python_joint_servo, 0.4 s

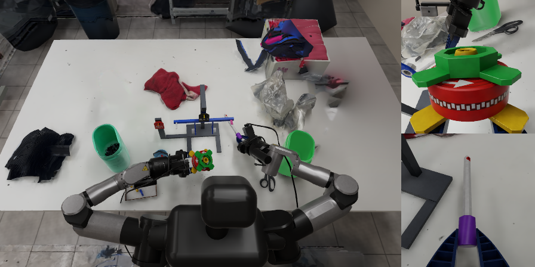R joints -57 -82 52 -128 -45 47 -36, 485 -156 69, 72 34 -61, 42 -91 0, 22. L joints -30 91 -34 -132 -39 -20 1, 337 57 124, 29 -90 -34, -90 -14 -41, 44. Camera -125 43 1157, 51 0 -86, -1 -100 -1
right.servo_j([-0.997, -1.432, 0.899, -2.238, -0.791, 0.817, -0.631])
right.gripper.move(0.022)
left.servo_j([-0.531, 1.590, -0.588, -2.307, -0.689, -0.344, 0.021])
left.gripper.move(0.044)

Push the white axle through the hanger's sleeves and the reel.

right.servo_j([-0.997, -1.432, 0.898, -2.239, -0.789, 0.817, -0.631])
right.gripper.move(0.000)
left.servo_j([-0.580, 1.568, -0.660, -2.325, -0.746, -0.237, 0.031])
left.gripper.move(0.020)
